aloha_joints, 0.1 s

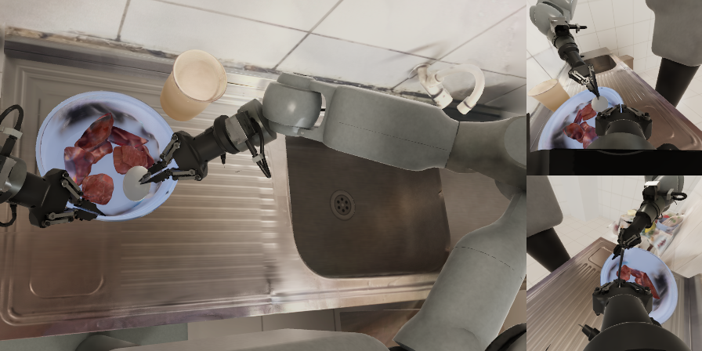R joints 47 55 -107 101 54 10 -41, 348 23 217, -28 60 -75, 84 53 11, 6. L joints 150 20 -85 -111 -37 -16 42, 285 95 209, -16 -81 -57, -95 29 -14, 5. Camera 139 213 1020, 25 -46 -85, -7 -89 46
[2.617, 0.356, -1.476, -1.940, -0.641, -0.280, 0.730, 0.06, 0.816, 0.954, -1.872, 1.770, 0.944, 0.180, -0.723, 0.06]

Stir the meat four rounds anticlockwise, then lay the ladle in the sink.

[2.617, 0.356, -1.476, -1.940, -0.641, -0.280, 0.730, 0.00, 0.898, 1.006, -1.895, 1.866, 0.904, -0.015, -0.650, 0.00]
